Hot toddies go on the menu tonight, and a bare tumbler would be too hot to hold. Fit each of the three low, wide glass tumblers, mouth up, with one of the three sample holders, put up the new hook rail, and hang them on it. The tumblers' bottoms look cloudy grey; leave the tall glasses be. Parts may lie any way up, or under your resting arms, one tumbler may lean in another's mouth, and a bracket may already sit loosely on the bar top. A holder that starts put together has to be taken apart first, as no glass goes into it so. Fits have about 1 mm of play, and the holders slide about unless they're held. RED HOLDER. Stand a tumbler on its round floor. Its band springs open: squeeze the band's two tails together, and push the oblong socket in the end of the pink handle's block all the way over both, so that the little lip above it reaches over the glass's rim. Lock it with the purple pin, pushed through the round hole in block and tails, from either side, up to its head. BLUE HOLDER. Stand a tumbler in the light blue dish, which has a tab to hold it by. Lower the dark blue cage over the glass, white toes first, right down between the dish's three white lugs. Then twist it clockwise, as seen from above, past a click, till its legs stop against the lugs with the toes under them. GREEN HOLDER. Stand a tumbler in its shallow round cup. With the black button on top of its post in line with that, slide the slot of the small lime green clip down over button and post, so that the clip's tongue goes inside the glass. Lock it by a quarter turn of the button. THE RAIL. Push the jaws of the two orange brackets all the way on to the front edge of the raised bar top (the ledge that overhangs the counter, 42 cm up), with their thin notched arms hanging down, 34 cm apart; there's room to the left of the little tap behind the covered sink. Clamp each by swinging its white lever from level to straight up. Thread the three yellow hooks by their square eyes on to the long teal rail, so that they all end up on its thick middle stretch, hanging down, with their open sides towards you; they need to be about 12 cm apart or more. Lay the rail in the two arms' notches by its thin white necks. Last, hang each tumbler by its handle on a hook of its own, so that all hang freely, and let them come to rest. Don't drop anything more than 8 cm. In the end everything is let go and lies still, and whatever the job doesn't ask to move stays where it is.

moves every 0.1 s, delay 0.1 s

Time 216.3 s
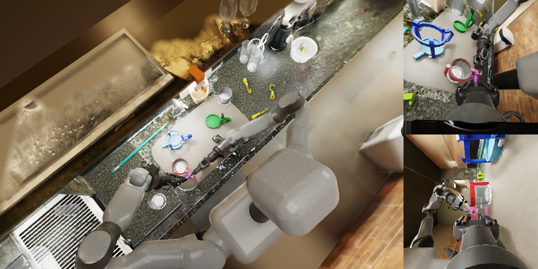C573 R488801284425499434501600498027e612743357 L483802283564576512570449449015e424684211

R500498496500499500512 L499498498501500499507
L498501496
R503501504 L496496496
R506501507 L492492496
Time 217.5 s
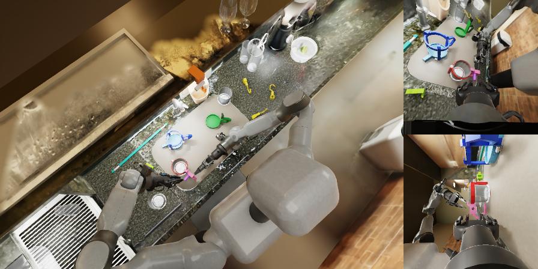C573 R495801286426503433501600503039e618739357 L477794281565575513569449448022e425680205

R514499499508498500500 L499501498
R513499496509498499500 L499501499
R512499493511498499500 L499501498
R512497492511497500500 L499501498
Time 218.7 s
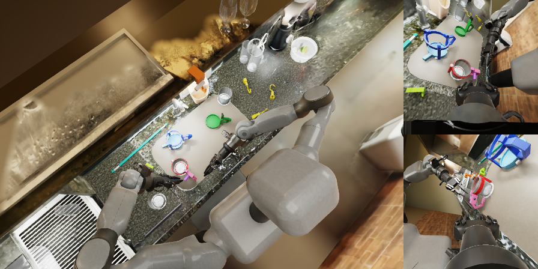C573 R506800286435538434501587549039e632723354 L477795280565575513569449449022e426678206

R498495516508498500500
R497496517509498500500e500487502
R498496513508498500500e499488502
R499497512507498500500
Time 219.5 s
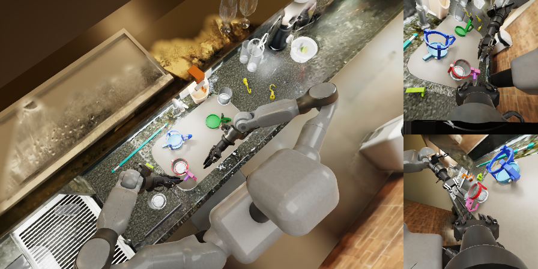C573 R505799298439552440499575567039e632717355 L477794280565575513569449449022e426678206

R498495516508498500500e497487502
R497495516508498500500e496485503
R498497516508498500500 Le501496503
R498497515508498500500 Le501496503
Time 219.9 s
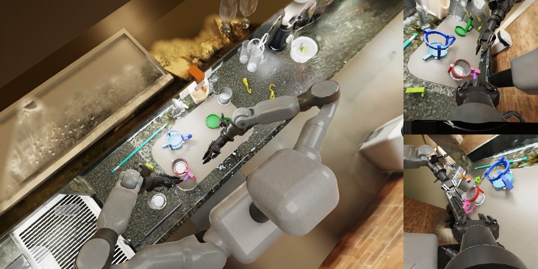C573 R504797304441559445497567574039e631714355 L477794281565575513569449449022e426678206

R498498515508498500500
R497497516508498500500
R497496517508498500500e494484503
R497496517508498500500e493481503
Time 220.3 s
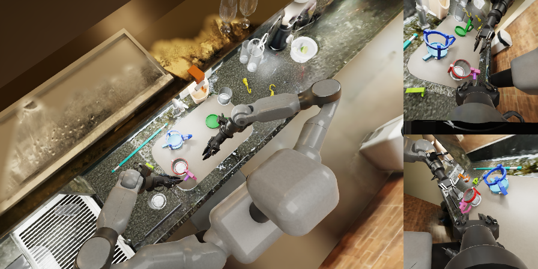C573 R504796309443565450495559581039e631711356 L477794281565575513569449449022e426677207

R498497517509498500500
R498497517508498500500
R497497515508498499500
R495497516508498499500e491483503
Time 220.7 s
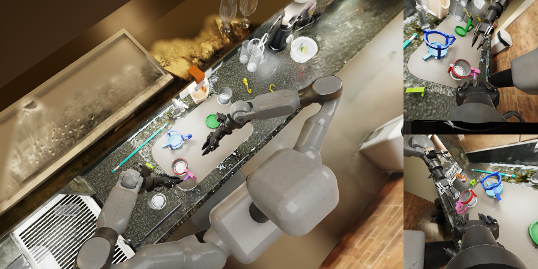C573 R503796315445571455494550587039e628705356 L477795280565575513569449449022e426677207

R494496516509498500500e489479503
R496498516509498500500
R497498513507498500500
R496499512507498500500
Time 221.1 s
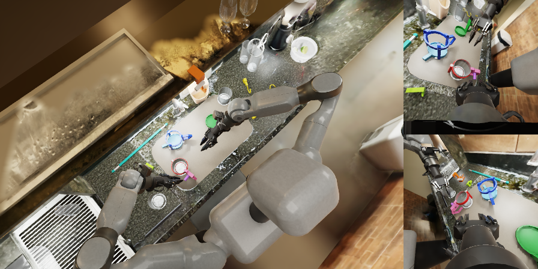C573 R501795321446575462491540591039e625699357 L477794280565575513569449449022e426677207

R494499515509498500500e485477502
R493498515509498499500e482472502
R494498516509498499500
R495499512507499500500
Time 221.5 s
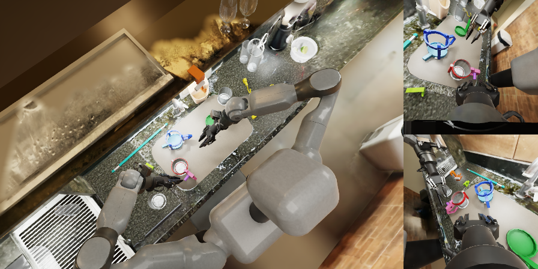C573 R499794326447579469488529595039e620693358 L477794280565575513569449449022e426677207

R495500510507499499500e485480500
R494500510507498499500e481475499
R493499510507497499500
R494500510506498500500
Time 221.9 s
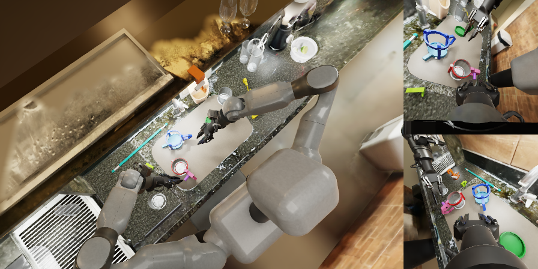C573 R496794330449582475486521597039e615686358 L477794280565575513569449449022e426677207

R495500509506499500500
R495500508505499500500e484479497
R496499506504499500500e483476495
R498500507505499499500
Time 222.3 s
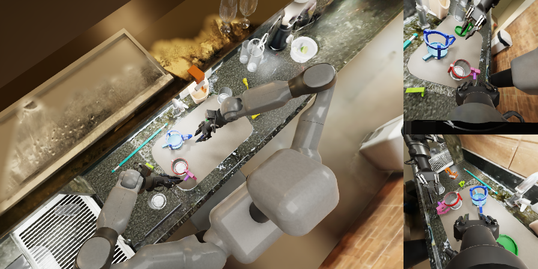C573 R494794333449583480485514598039e610682358 L477794281565575513569449449022e426677207

R497500507504499499500
R497500505503499499500
R497500506503500500500e488486496
R496499505504499500500e487484495
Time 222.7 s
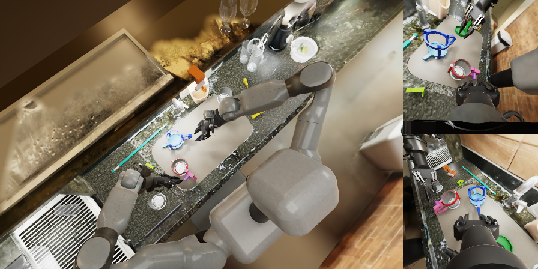C573 R493794334449584483484510598039e606678357 L477794281565575513569449449022e426677207

R498500506504499499500
R497500505503499500500
R497500506503500500500
R497500506503500500500e490489496
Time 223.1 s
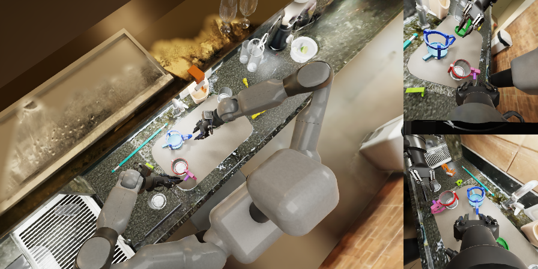C573 R492794336450585487483505598039e602674355 L477794281565575513569449449022e426677207

R497499505503499500500e488487495
R498500506504499499500
R497500505503499499500
R498500504503500500500
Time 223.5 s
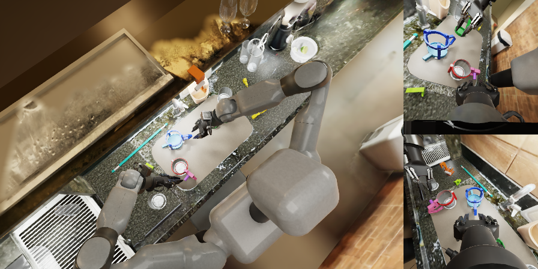C573 R491794338451586489482502598039e599671354 L477794281565575513569449449022e426677207

R499499503
hold
hold
hold
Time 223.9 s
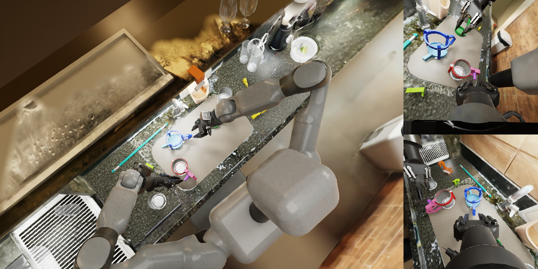C573 R490794339450586491482500598039e598671355 L477794281565575513569449449022e426677207

R498504501500499501495
R496508503500499501495
R495513502
R494514501
R493514499
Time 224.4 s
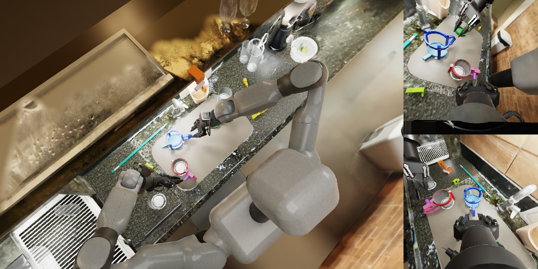C573 R488798339450586491481500598034e595673356 L477794281565575513569449449022e426677207

R493513499
R494513499
R494512499
R495510499
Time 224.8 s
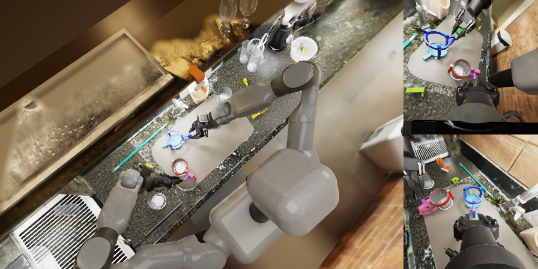C573 R486803339450586491481499598034e591675357 L477794281565575513569449449022e426677207

R495508499
R495508500
R495507500
R496507500
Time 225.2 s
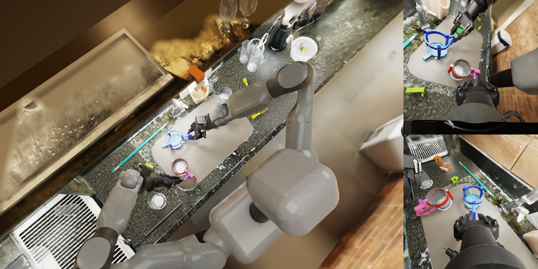C573 R484806338450586491481500598034e588677358 L477794281565575513569449449022e426677207

R497506500
R497506500
R497505500
R497505500
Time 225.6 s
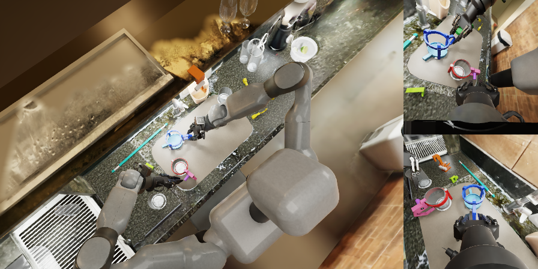C573 R483808338450586491481500598034e586678358 L477794281565575513569449449022e426677207

R497505500
R497505500
R497504500
R497504500
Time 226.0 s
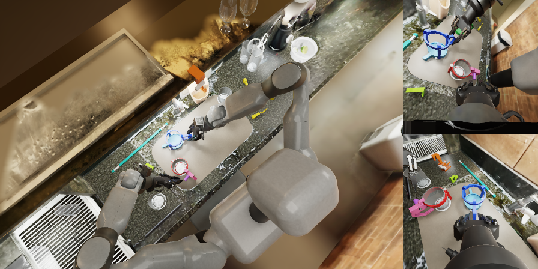C573 R482810338450586491481500598034e584679359 L477794281565575513569449449022e426677207

R496505500
R496505500
R497505500
R498504500
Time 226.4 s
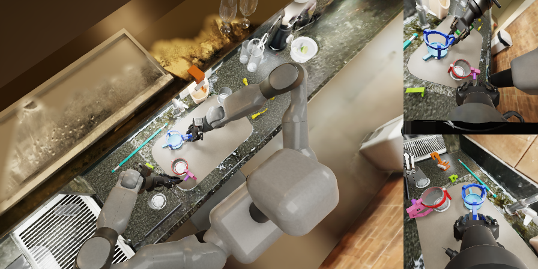C573 R481811338450586491481500598034e582680359 L477794281565575513569449449022e426677207

R499502501
hold
hold
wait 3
R499500500499500500466
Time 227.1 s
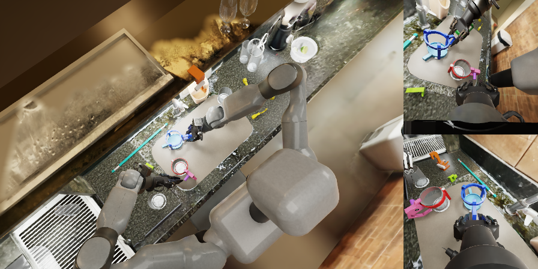C573 R481812338450586491481499598034e582681359 L477794281565575513569449449022e426677207

R500500500499500500466
R500500500500500500478
R500501500500500500489
R500501500500500500489
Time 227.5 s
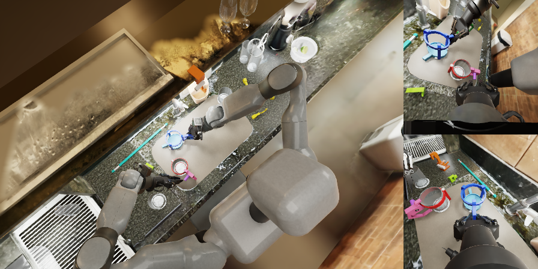C573 R480812338449586490481500598012e582681359 L477794281565575513569449449022e427677207

R501500499500500500489
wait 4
R503497500 L502496504501501502513
R505493499 L503491508502502503513
R506490501500499500490 L505488509502503504509
R505489501 L505489509502503504500
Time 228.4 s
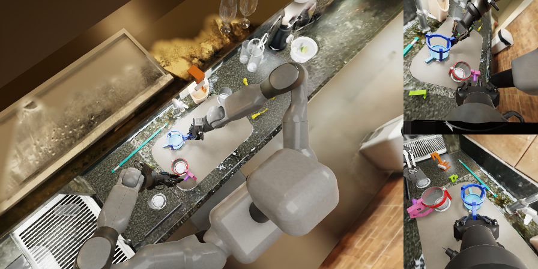C573 R482810337450586490480501598012e584680359 L477792283562577513570453447035e427675208

R505489502 L506488508503503504500
R505489501501499500490 L505489508502503504500
R504492501 L505492506501502503500
R507495501501498501490 L504494507502502502500
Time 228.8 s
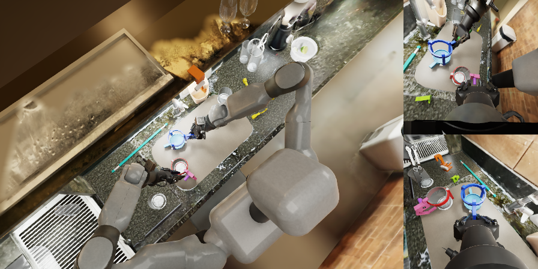C573 R484806337450586490479500598012e588677358 L478788287558580514571459443035e429671209

R512498500500497500490 L505496507502502502500
R515499500 L505496509502502503500e506489510
R514499501500498501490 L505495508502502503500e507487512
R514499500500497501490 L504496508501503504500
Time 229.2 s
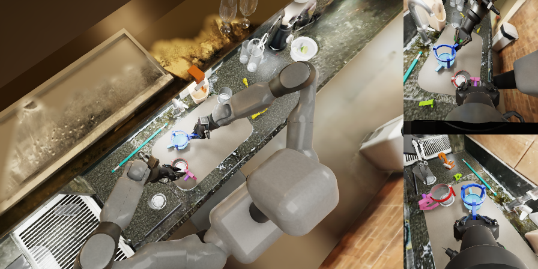C573 R490806337451586488475500597012e592676358 L480786291555582515571463440035e431668212

R514499500 L505496508501503504500
R513498500500498500490 L505495508502503503500
R512499500 L505496507502502502500
R512498501500498501490 L505498508502502503500
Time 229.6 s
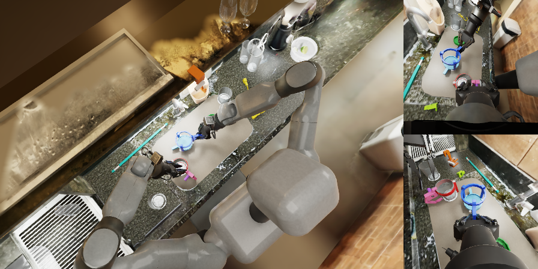C573 R495807336451586486472500596012e597676357 L481785294552584515571468437035e433665216

R513499500500497501490 L506499509501502503500
R514499500500497500490 L506500509501502503500
R514499500 L505501510502502503500
R514498500500498500490 L505500510502502503500e507492514
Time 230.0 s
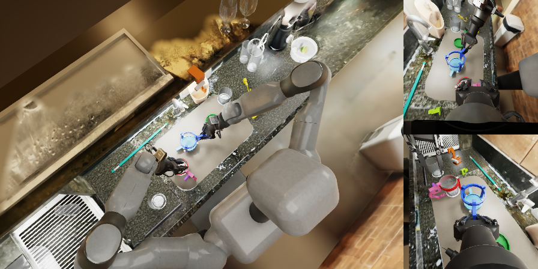C573 R501807336452586484469500595012e602675356 L483784299548586516570473434035e434663220

R514499499500497501490 L506500510501503503500e508491515
R513499500500497501490 L504500510501503504500
R513499500 L503500510502502503500
R512498500500498500490 L504502509502502503500
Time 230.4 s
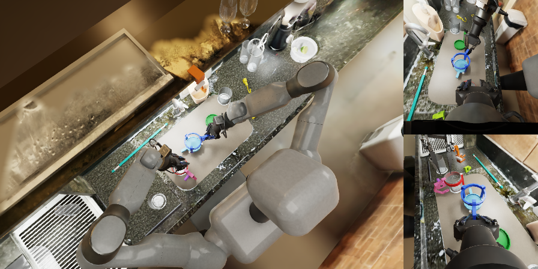C573 R507807335453586482465500594012e607675355 L485784303545588517569478431035e436661225

R513498499500497500490 L504504509501502503500
R513499500500497501490 L505504509501502503500
R514499500e517503497 L504504510502502503500
R514499500500498500490 L504504510502502503500
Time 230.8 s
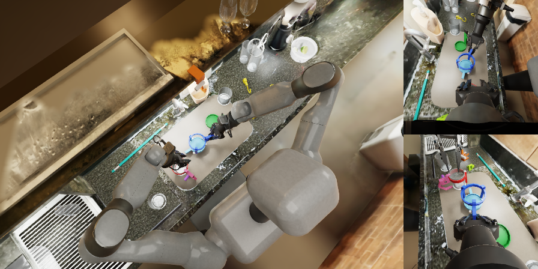C573 R513807335453586480461500592012e612675354 L486786307541590518568483429035e438661229

R514499499500497500490 L504505510502502503500
R514499501 L504505510502502503500e507496514
R512499500499498500490 L504504508501502503500e507496513
R506502500 L503507506501502503500
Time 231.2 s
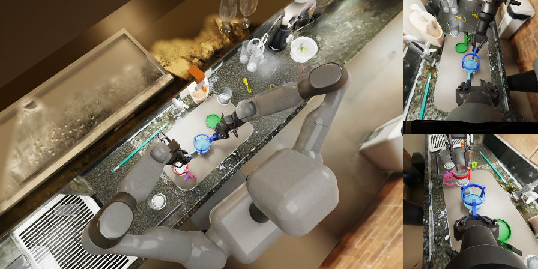C573 R519807334455586478457501590012e616675353 L488788310537591519567488426035e439661234

R501505502 L502511507501501503500
R500507503 L503514506501501502500
R500507502 L503513506501502502500
R499507502 L503513506501502502500
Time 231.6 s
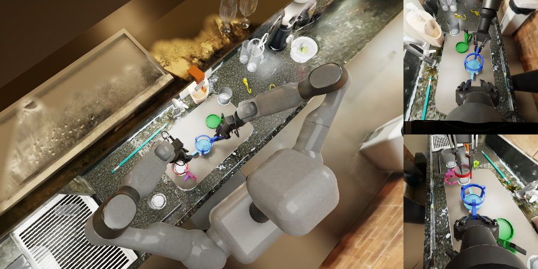C573 R520809334455586477457501590012e616676353 L489792313534592520566492425035e440662239

R499507502 L503512506502502502500
R498506502 L503511505501502502500
R498504502 L503507503
R498501502 L502507503501501501500
